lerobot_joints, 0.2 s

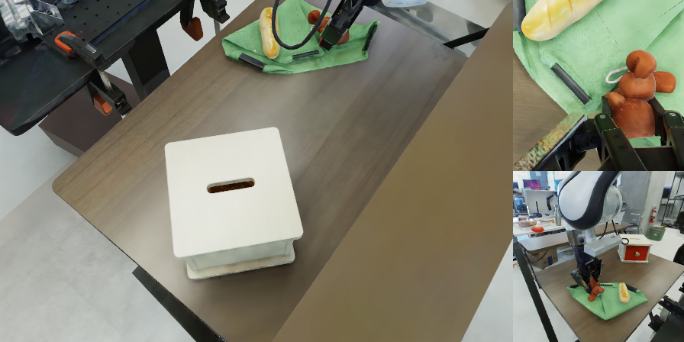R joints 15 52 6 -93 -4 130 10, 559 219 25, -27 -6 -96, -23 97 0, 38. Camera 816 -264 542, -30 33 -89, 74 67 0
{"j1.pos": 15.3, "j2.pos": 52.3, "j3.pos": 5.6, "j4.pos": -93.0, "j5.pos": -4.5, "j6.pos": 130.3, "j7.pos": 10.0, "grip.pos": 43}

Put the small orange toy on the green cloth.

{"j1.pos": 15.5, "j2.pos": 50.8, "j3.pos": 5.5, "j4.pos": -95.6, "j5.pos": -4.7, "j6.pos": 132.1, "j7.pos": 10.9, "grip.pos": 0}
